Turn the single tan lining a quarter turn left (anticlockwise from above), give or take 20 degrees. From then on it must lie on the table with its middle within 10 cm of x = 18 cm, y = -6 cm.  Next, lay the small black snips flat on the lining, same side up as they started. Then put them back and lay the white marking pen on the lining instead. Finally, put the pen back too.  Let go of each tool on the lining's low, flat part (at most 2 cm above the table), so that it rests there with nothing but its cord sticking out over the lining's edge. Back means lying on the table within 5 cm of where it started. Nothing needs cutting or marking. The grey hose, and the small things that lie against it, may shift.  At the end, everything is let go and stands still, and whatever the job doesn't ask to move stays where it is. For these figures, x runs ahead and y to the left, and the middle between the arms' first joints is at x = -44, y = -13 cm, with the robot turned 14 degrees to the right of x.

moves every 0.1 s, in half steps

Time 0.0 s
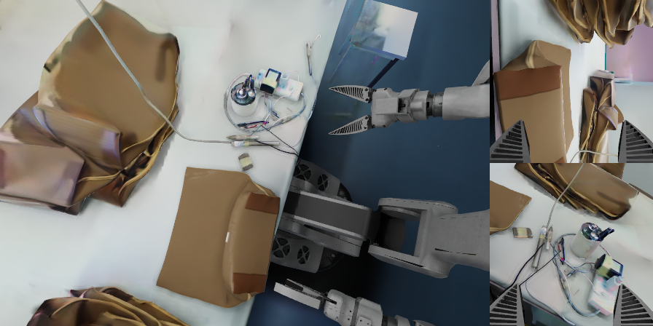C578 R562684330428565524499464593119e686646348 L520692208413539530464408513119e680656167

R491508481497496500460 L492498500494508497460
R483514461496494498460 L482496498489514497460
R474518445493490498460e470464527 L466484507483526496460e416554387
R471524435492488497460e465460529 L459482508478532493460e379556358
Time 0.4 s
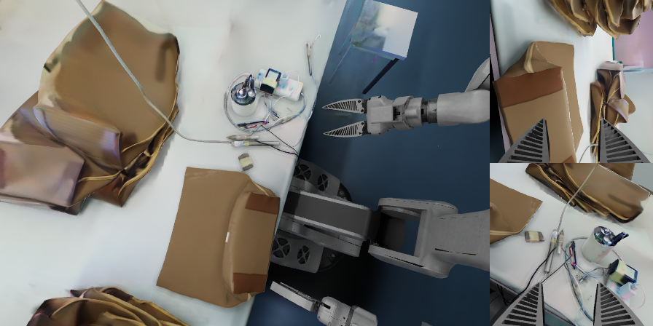C578 R558687322428567518494468595055e682643352 L516693206419546536461412525055e669662153

R468534421490486495460 L446478506471538494460
R463532415490484498460 L440478506471542494460
R457528414490484498472 L437478505468544494474e306462352
R458528412490482498491 L439482501465544494494e310414365
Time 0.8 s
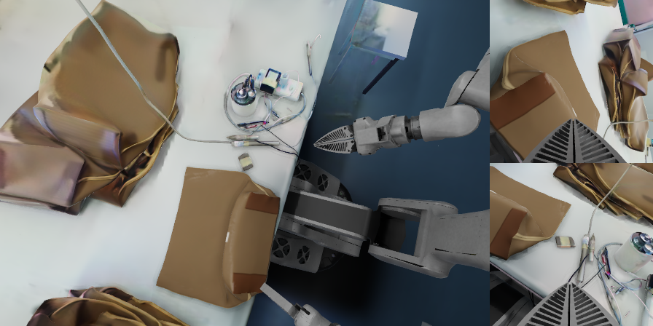C578 R553693307429570506485476596000e672636357 L508691207432557546465420549000e640665128

R456528410490482498500 L439492496465544491500e315384395
R450518415489480502500 L439496496465544491500
R445492442496490504500e395606503 L463498495476526495500
R430490423494486505500e374652477 L462498494478526496500e403392483
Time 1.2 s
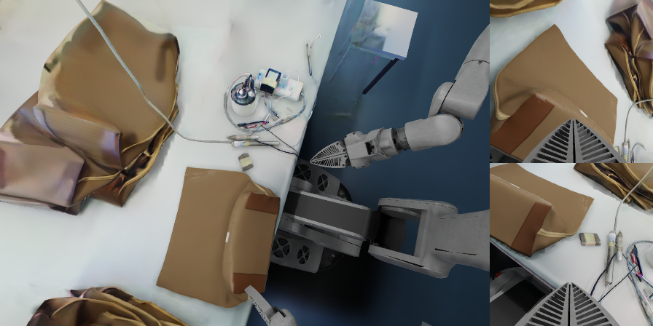C578 R551703295432573497477483596000e664639359 L498690206448571548476434571000e610645114

R420496389491480505500e356666461 L456508496472536490500e378352497
R411498348487470506500e340658446 L452518492468540491500
R405498330487464506500e337634437 L454516494469536493500
R406498337488464508500e353604433 L462506494478528496500
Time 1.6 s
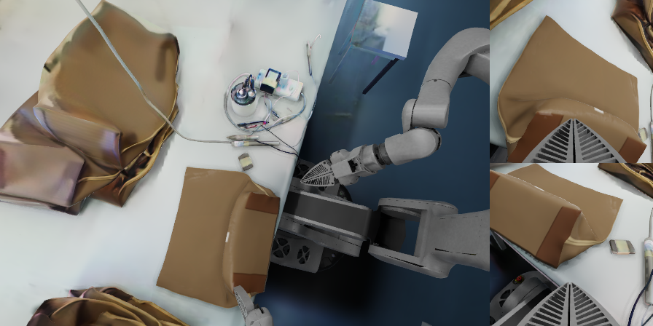C578 R542710276435574483466492594000e646663351 L491696205467584544492451587000e585618117

R416496366488472508500e388568439 L468498494482522498500
R441504402488482505500 L470494497487516498500
R458514424490486501500 L457474504490516504500e441510521
R472518439493488498500 L449466506491518505500e437526522
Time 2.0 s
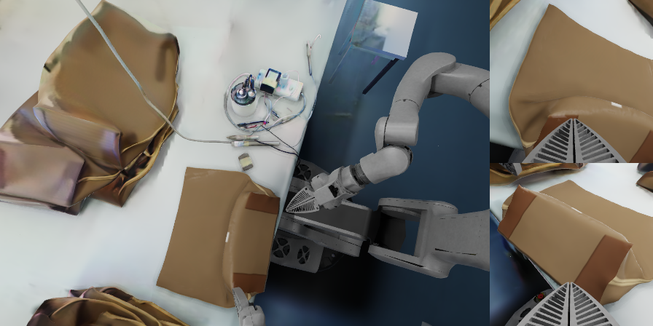C578 R531712256437571469454498589000e632673342 L490703202476589538498460592000e575615122

R476516449493492498500 L447468510491520505500e432528526
R484508471 L447470516490522504500e426510532
R495502491e487490506 L447470516490522504500e426490538
Re491486514 L444474510488522505500e427478542
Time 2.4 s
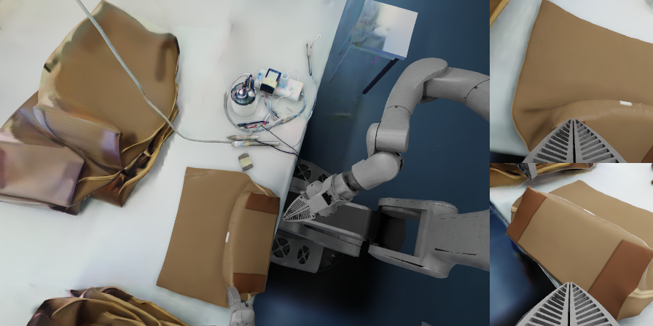C578 R530715251439571465451501587000e629675339 L487706202483592535506466594000e565618126

R493494504 L443478509488522505500
R497496500 L443486509488522505500
L452510506486524499500
L464512508487520498500
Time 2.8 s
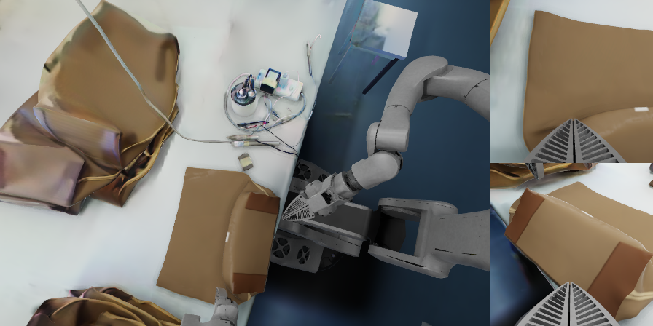C578 R529714251438571466451500587000e628674340 L478709201490596526522477595000e550615138

L474508513492516500500
L485502508497508500500
L488486508
L496492501
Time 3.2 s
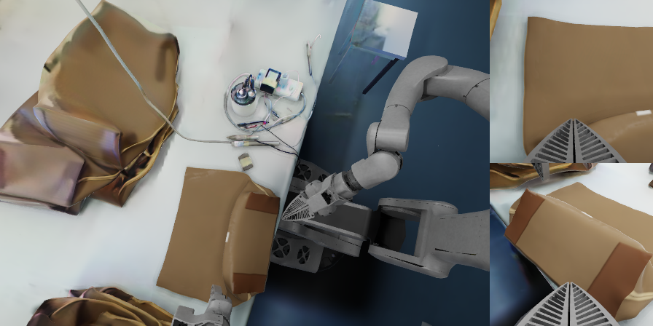C578 R529714251438571466451500587000e628674340 L476710202491597524527479594000e545613143

hold
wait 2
R497516500 L500518500
R494532500 L500536500
R493556501 L504566502
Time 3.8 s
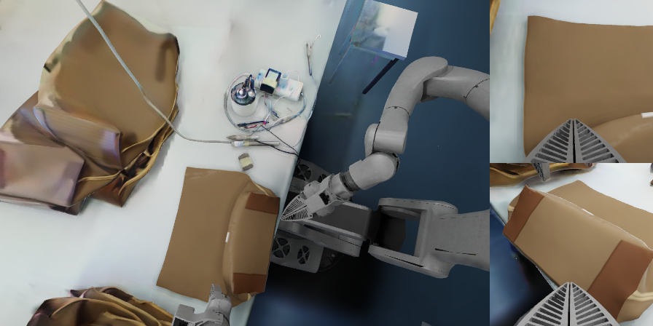C578 R528717251438570465451500587000e629675340 L475714202490597524528480594000e545615143

R494570503 L506584500e498524504
R500562503 L510578502e497514506
R501550501 L497548503
R491526514 L510522502501500501500
